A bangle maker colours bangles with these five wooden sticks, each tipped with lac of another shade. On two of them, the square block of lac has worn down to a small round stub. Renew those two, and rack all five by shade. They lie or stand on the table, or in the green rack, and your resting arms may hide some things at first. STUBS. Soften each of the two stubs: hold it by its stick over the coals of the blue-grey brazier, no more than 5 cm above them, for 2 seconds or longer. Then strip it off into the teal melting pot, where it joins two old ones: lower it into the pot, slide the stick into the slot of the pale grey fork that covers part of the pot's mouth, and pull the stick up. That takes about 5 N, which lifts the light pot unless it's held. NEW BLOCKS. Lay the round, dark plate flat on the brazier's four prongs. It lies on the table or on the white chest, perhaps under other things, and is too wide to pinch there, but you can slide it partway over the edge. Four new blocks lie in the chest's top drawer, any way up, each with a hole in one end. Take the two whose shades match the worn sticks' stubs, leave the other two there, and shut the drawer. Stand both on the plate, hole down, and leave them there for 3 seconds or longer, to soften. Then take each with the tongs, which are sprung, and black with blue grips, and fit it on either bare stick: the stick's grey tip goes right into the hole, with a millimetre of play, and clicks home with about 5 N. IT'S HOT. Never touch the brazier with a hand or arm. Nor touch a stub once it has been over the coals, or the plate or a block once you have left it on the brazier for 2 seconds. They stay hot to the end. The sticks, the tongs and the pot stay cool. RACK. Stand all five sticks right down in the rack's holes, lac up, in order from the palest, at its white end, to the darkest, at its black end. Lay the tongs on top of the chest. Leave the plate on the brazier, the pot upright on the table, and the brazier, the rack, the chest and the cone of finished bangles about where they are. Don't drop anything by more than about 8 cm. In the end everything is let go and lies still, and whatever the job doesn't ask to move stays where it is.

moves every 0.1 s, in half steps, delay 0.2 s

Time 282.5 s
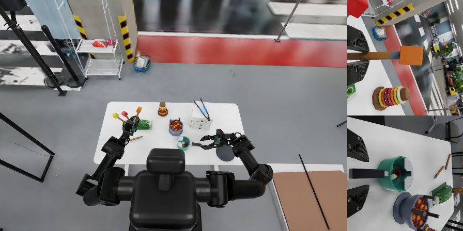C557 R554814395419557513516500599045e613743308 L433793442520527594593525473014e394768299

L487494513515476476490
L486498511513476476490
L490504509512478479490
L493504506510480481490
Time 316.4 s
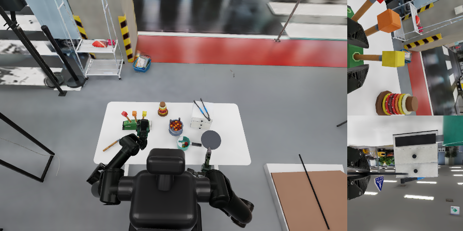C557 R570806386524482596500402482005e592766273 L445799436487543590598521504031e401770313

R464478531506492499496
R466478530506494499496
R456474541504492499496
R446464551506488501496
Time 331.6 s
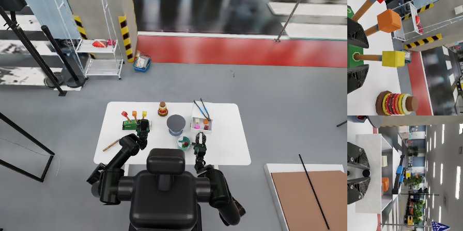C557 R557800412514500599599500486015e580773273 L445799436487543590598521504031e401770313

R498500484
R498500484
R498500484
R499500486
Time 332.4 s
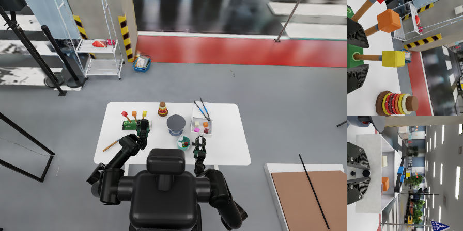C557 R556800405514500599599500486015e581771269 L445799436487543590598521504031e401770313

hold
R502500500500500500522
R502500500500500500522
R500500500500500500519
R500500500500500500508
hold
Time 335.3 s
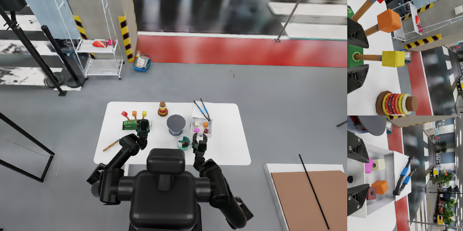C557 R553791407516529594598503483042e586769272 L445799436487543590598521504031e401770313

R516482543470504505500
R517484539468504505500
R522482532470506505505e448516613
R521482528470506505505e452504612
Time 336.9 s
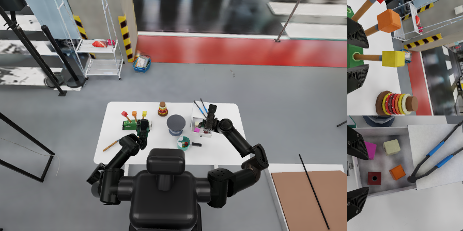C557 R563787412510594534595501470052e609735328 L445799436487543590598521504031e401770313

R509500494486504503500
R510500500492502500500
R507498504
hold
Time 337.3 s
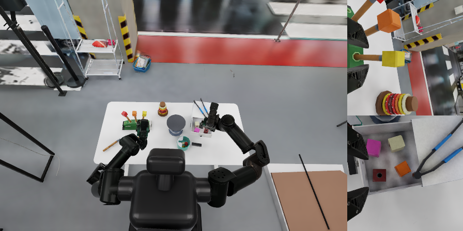C557 R564787410508597525595500468052e609730330 L445799436487543590598521504031e401770313

hold
hold
R501510504502502501489
R500522508502502501489
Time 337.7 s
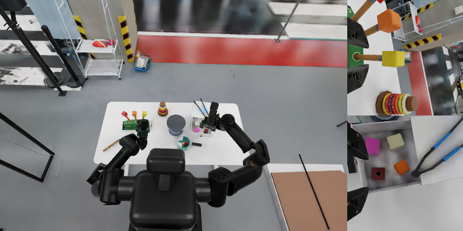C557 R565786411508597524595500468052e609729331 L445799436487543590598521504031e401770313

R501536506500500500491
R502538508e501486506
R500528502e505478505
R510516506
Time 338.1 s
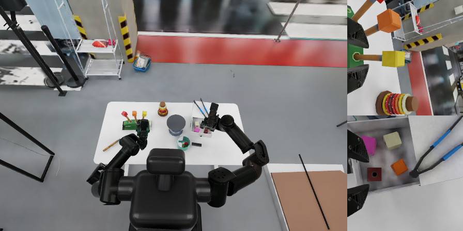C557 R565791412508596525595501468042e609730331 L445799436487543590598521504031e401770313

R506518507
R503520505
R500518502
R499516502e501486506
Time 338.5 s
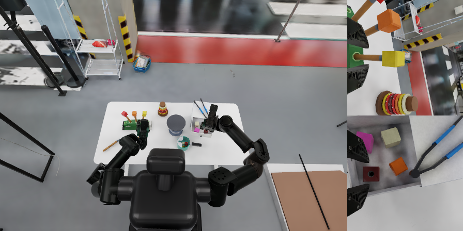C557 R566795413508596525595500468041e609728331 L445799436487543590598521504031e401770313

R499516502e501482506
R505512505
R505514505
R503508503
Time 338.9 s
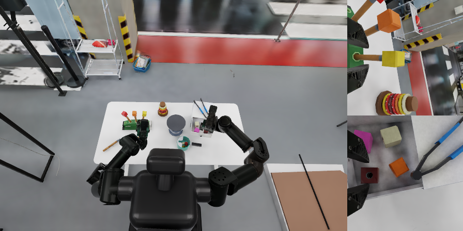C557 R565799414508597525595500468041e609726332 L445799436487543590598521504031e401770313

R500504500500500500460
R500504500500500500460
R500502500500500500470
R500504500498500500471
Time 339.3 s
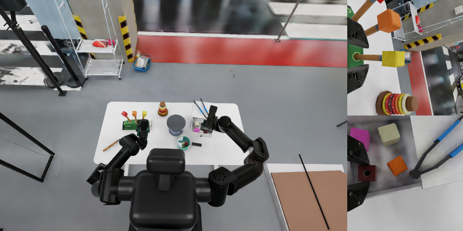C557 R566800415508596525595500468030e609727332 L445799436487543590598521504031e401770313

R500504498498500500471
R500502498500500500471
hold
R500504498
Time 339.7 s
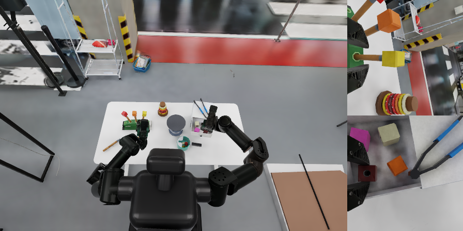C557 R566800415508596525595500468030e609727333 L445799436487543590598521504031e401770313

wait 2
R500490498 L510496498502506501500
R500478498 L519492496505514503500
R500466502 L533488492507524503500
R502458508 L541484491509530504500
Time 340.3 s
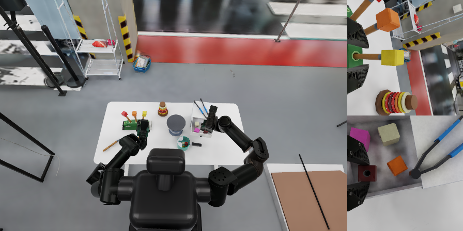C557 R566800414508597524595500468030e609726333 L446798436490541590598521501031e400770312

R500446508 L546482487510532506506
R500438508e507464504 L550482484510534506506
R500436510e507460504 L547478483512536506506
R504440509 L545476483512536506500
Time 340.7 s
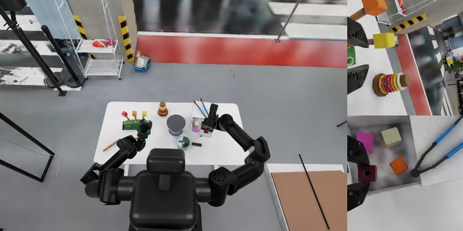C557 R565793413508597523595500468030e609724333 L455795435509535593595525481034e393765311

R490456510510496510490 L545478481510536506505
R478468513517490521490 L545476481510536506500
R475476508520486526490 L545474481510534506505
R468482505523486528490 L545474481510534506500
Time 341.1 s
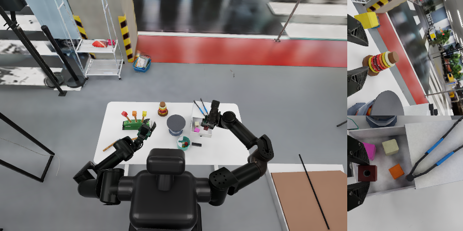C557 R563784414502596528595507470030e612719331 L465790431533529590586530459040e386759310

R466484504521486528490 L545474479510536506500
R462486503521484528490 L539476481510536506500
R462486505521486528490 L537476481510534506505
R461488501519486528490 L539474481510534506505
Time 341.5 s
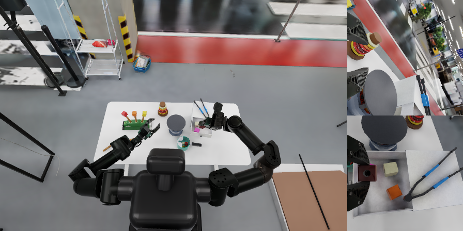C557 R555782416478589541594531484030e617718323 L475785426555525580571537440043e381754312

R461488501520484526490 L540474478510534506506
R461488501520484526490 L538474479512534506500
R459486499519484528490 L538474479512534506500
R461486501519486528490 L536474479510534506500
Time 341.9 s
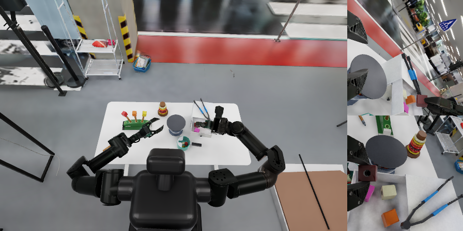C557 R546780416455575549586551501030e619717316 L484779421573522564551544426048e380751315

R463488498519486528490 L540472478510534506500
R462490494519484528490 L541470480512534506500
R462490496518484527490 L542472478512534506500
R465490498518484527490 L541474480512534506500
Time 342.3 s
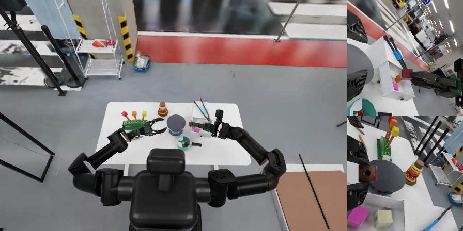C557 R537777415434555551571568519030e620718313 L493774415587522545529552419050e381750320

R462488496519484528490 L541476482512532506500
R466490496518486527490 L538480487510528506500
R481494498512492516490 L523486493505516503500
R481492498512492516490 L514490499504510501500
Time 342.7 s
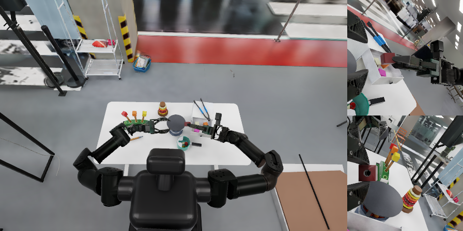C557 R529775414418532548552577537030e619722313 L501770410594524524506559419050e386751327

R477484499515490519490 L513496495503510503500
R479494497510490516490 L514496497503508503500
R483492498511492514490 L508498500
R486490501511494512490
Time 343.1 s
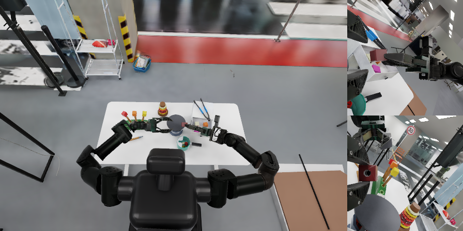C557 R524774412412518543539579547030e618727315 L504768408595525516498561421050e389751331

R487492499509496510490
R488490501509496510490
R492492500508496506490
R492492500508496508490
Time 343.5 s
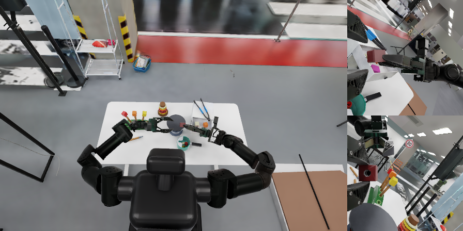C557 R521773411408507540529579554030e616730316 L505768409595525516497561421050e389751332

R490490500509496510490
R492494502506498507490
R497494505
R501492506
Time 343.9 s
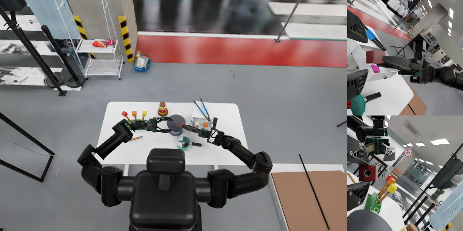C557 R519772410407500537523578558030e614733317 L505768409595526516496561421050e390751332

R501492504
R501492504
R501492504
R501492504
R500494502
R500496502
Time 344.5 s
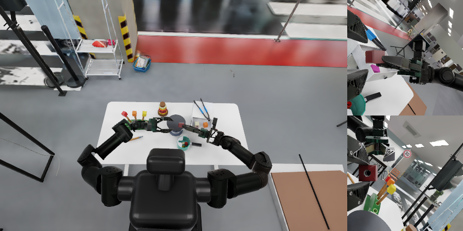C557 R519772410407499537522578559030e614734318 L505768409595526516496561421050e390751332

hold
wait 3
L511502504
L524506505
L530510505
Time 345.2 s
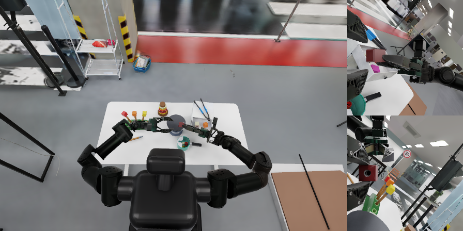C557 R519771410407499537522577559030e614733318 L505768409595526515496561421050e390751332

L528510508
L522506507
L518504506
L515504505
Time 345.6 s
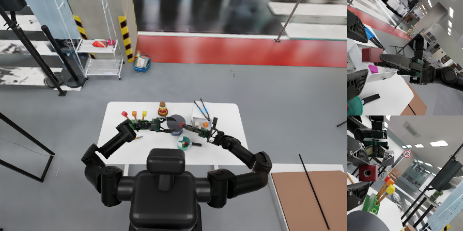C557 R519771410407499537522577559030e614733318 L511770410595526515496561421050e394753334

L515504503
L513504503
L513504505
L513504505
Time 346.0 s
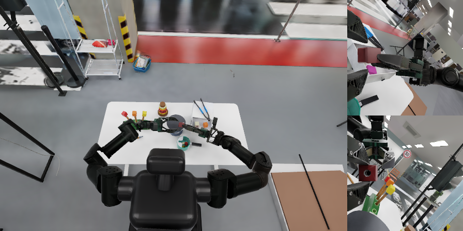C557 R519771410407499537522577559030e614733318 L514771410595526515496561421050e396754335

L509502504
L505502503500500498460
L500500502500500498460
L500500500500498500460
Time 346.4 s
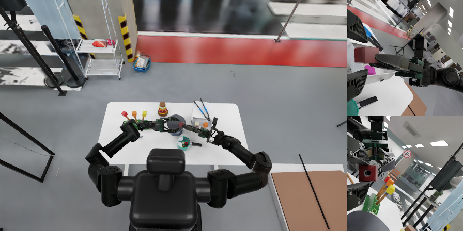C557 R519771410407499537522577559030e614733318 L516771411596525515496561421046e398754336

L500500500500500500471
L500500500500500500471
L500500500500500500471
hold
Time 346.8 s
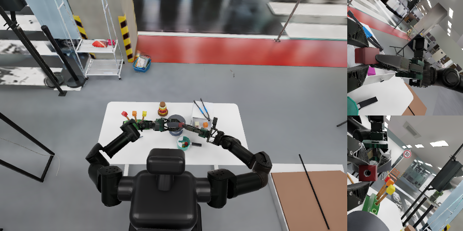C557 R519771410407499537522577559030e614733318 L516771411596525515497561421030e398754336

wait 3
R500500500500500500519
R500500500500500500519
R500500500500500500517
R500500500500500500507
